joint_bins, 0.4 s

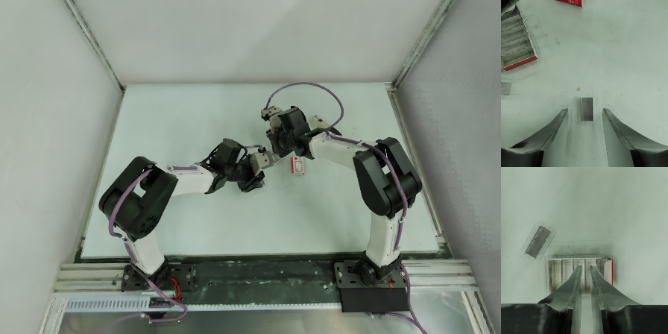R joints 29 115 73 -7 -5 -5, 418 -53 47, 53 40 -75, 61 -79 0, 8. L joints -35 105 48 14 31 26, 302 7 36, 23 -78 -58, -96 -28 -1, 32. Camera -104 35 867, 48 0 -88, -1 -100 -1

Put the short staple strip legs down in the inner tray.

128 128 128 128 128 128 21 128 133 127 134 128 128 97
